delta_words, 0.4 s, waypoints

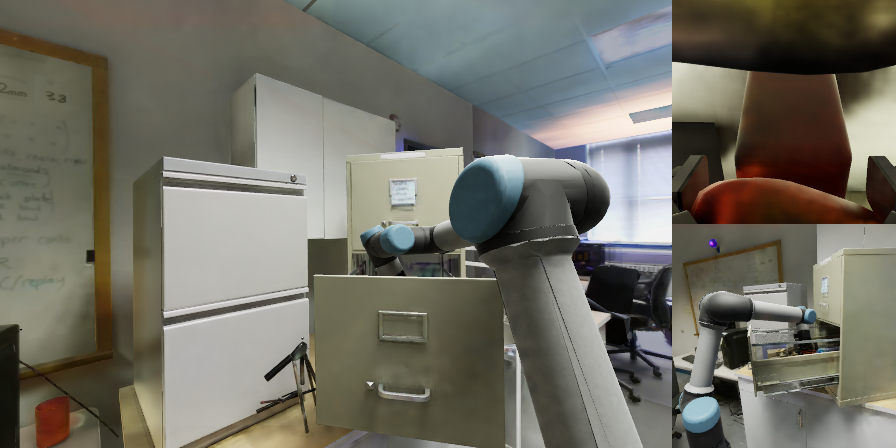R 226 289 860, 41 91 -9, 22 0 98, 73. Camera 529, 0 -1 100, 100 2 0

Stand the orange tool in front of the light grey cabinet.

R left 1 up 1 tipaway 0 close 53
